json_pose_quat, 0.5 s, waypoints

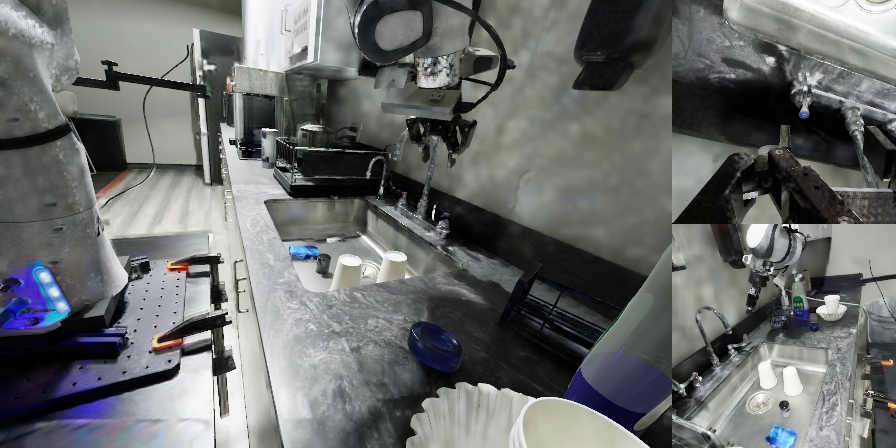R 673 -24 222, 44 16 -88, -33 94 0, 57. Camera 205 -476 299, 42 82 -39, 90 -41 11
{"arm": {"position": [0.673, -0.024, 0.222], "rotation": [0.237, -0.161, 0.957, 0.041], "gripper": 0.057}}

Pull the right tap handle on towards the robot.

{"arm": {"position": [0.675, -0.024, 0.221], "rotation": [0.238, -0.160, 0.957, 0.040], "gripper": 0.056}}
